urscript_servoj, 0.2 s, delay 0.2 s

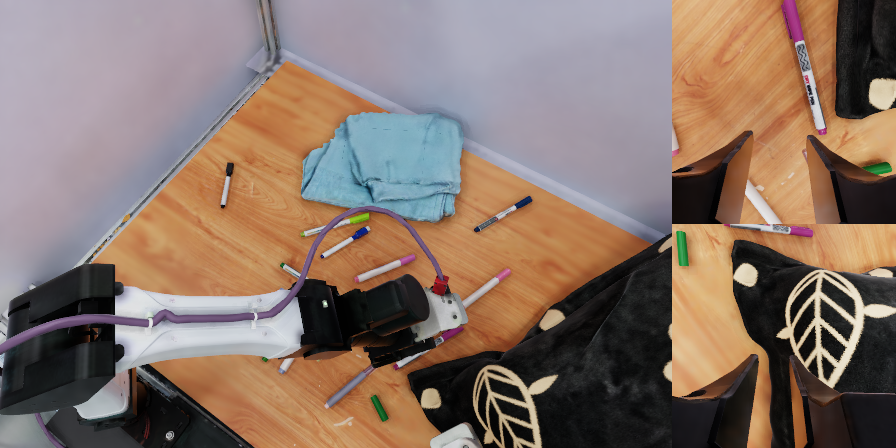R joints 41 49 42 -38 6 -30, 208 -166 168, 59 41 -70, 79 -46 40, 24. L joints -44 104 66 -12 -1 1, 316 0 68, 45 -43 -78, -69 -72 -1, 46. Camera 148 2 772, 36 24 -90, 54 -84 -1
servoj([0.7234, 0.8514, 0.7404, -0.6584, 0.0979, -0.5190]) # right
rq_move(185) # right
servoj([-0.7736, 1.8153, 1.1434, -0.2052, -0.0201, 0.0103]) # left
rq_move(122) # left

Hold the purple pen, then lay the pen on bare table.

servoj([0.7183, 0.8124, 0.7822, -0.6534, 0.1332, -0.5724]) # right
rq_move(186) # right
servoj([-0.8795, 1.9810, 1.2885, -0.1382, -0.2841, -0.2794]) # left
